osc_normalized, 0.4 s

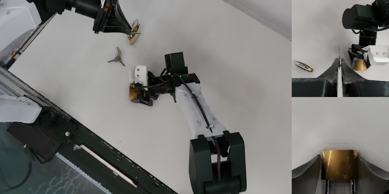R 250 118 20, -52 74 -43, 83 56 -4, 56. L 352 205 223, 43 -81 -40, -82 -53 21, 1. Camera 142 3 749, 15 10 -98, 57 -82 1

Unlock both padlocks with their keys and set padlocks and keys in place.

[0.020, -0.103, 0.214, -0.052, 0.243, -0.154, 0.63, -0.053, -0.107, -0.039, 0.048, -0.226, -0.234, 1.00]
